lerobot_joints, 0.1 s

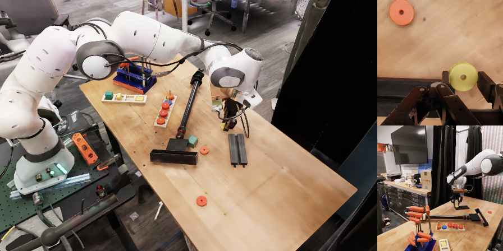R joints -24 45 -1 -76 3 112 8, 636 -281 63, -16 11 -98, 55 83 0, 36. Camera 82 -814 862, 39 56 -73, 82 -57 0
{"j1.pos": -24.1, "j2.pos": 45.3, "j3.pos": -0.6, "j4.pos": -76.0, "j5.pos": 2.8, "j6.pos": 111.6, "j7.pos": 7.8, "grip.pos": 45}

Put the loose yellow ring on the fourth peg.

{"j1.pos": -22.8, "j2.pos": 37.3, "j3.pos": 0.0, "j4.pos": -83.2, "j5.pos": 1.8, "j6.pos": 111.3, "j7.pos": 5.8, "grip.pos": 0}
